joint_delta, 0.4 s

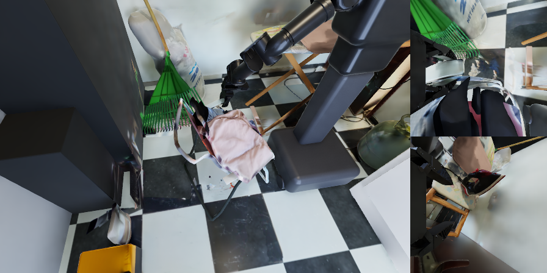R joints 29 -35 -76 -123 -9 49 94, 265 -549 193, 72 38 -58, 49 -87 3, 94. L joints 12 56 -25 -63 -34 1 -26, 212 585 -340, 19 17 -97, -98 -6 -20, 53. Camera -780 856 651, 59 -8 -81, -16 -99 -1

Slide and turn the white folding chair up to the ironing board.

R500500500500500500500501 L478501492494486489494454
